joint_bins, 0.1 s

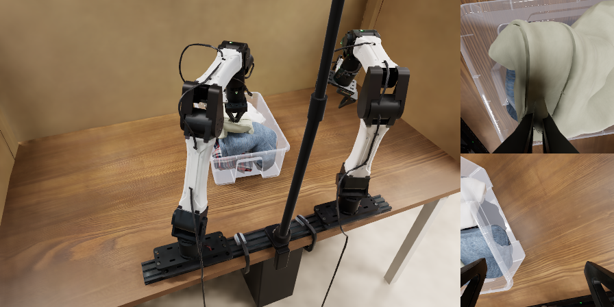R joints -21 86 89 -79 -15 15, 298 -313 252, 30 17 -94, -51 -80 -31, 94. L joints -38 116 120 -89 -2 -116, 320 14 225, 8 -3 -100, 98 -19 8, 9. Camera -559 313 867, 72 -23 -65, -31 -95 0

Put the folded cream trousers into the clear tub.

128 128 128 128 128 128 254 128 128 128 128 128 128 0
